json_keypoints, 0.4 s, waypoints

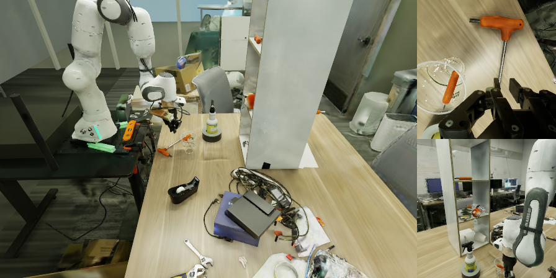R 357 103 118, 2 3 -100, -84 54 0, 18. Camera 579 -1000 872, -1 80 -59, 100 1 0
{"arm": {"points": [355.1, 99.6, 237.8, 373.4, 92.8, 117.9, 341.2, 113.4, 117.9]}}

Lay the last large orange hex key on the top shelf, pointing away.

{"arm": {"points": [347.6, 104.7, 223.2, 362.8, 92.3, 103.2, 331.6, 116.1, 103.2]}}
